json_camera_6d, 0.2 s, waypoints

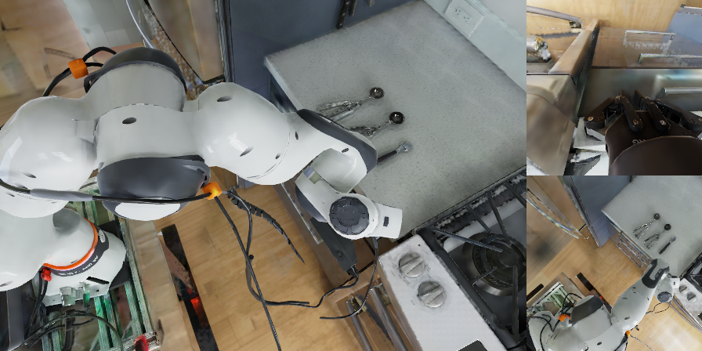R 277 111 914, 36 11 92, -51 -81 30, 27. Camera 783, 1 -45 -89
{"arm": {"position": [0.277, 0.111, 0.914], "rotation": [-0.779, 0.581, 0.237, -0.511, -0.806, 0.298], "gripper": 0.027}}

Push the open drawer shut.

{"arm": {"position": [0.276, 0.110, 0.911], "rotation": [-0.778, 0.582, 0.236, -0.512, -0.805, 0.299], "gripper": 0.027}}
